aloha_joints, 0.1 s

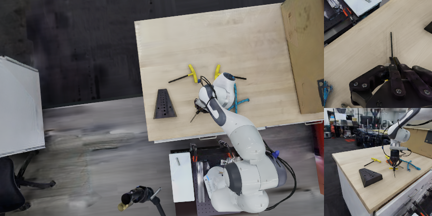R joints 7 21 -5 -118 25 108 26, 456 103 32, -46 36 -81, 65 76 -3, 5. Camera 416 339 1271, 7 -1 -100, -9 -100 0
[0.119, 0.369, -0.093, -2.060, 0.433, 1.879, 0.459, 0.06]

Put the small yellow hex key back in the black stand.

[0.221, 0.167, -0.076, -2.163, 0.314, 1.992, 0.550, 0.00]
